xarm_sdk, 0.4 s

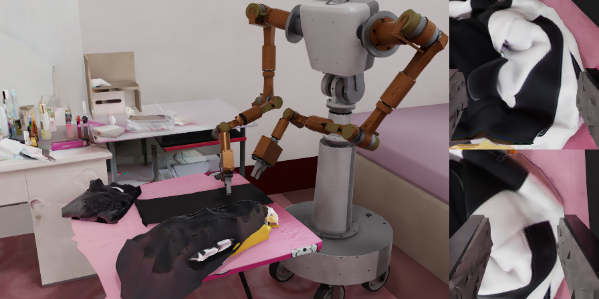R 537 -91 87, 30 56 -77, -36 -68 -64, 25. L 444 -32 158, 59 2 -81, -74 -39 -55, 41. Base. Camera 1572 1394 929, -53 -78 -34, -83 56 0
right.set_servo_cartesian([536.7, -91.2, 87.3, -140.3, 0.0, -28.2])
right.set_gripper_position(252)
left.set_servo_cartesian([444.5, -32.1, 158.3, -145.8, -12.1, -70.5])
left.set_gripper_position(414)
base.move(0.0, 0.0, 0.0)

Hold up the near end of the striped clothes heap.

right.set_servo_cartesian([536.7, -91.3, 87.3, -140.3, 0.1, -28.2])
right.set_gripper_position(246)
left.set_servo_cartesian([446.0, -16.5, 118.6, -147.2, -6.9, -72.9])
left.set_gripper_position(407)
base.move(0.0, 0.1, 0.0)
